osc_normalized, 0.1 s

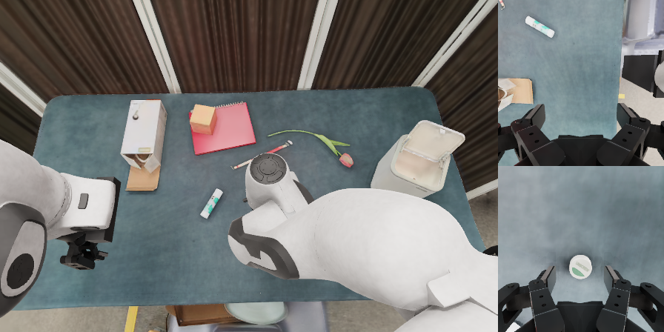R 433 -60 40, 0 0 -100, -96 -29 0, 58. L 333 248 318, 1 0 -100, -100 -1 -1, 85. Camera 223 -26 866, 40 0 -92, -2 -100 -1

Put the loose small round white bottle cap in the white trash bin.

[-0.001, -0.001, -0.009, 0.000, 0.000, 0.000, -0.36, 0.000, 0.000, 0.000, 0.000, 0.000, 0.000, -1.00]
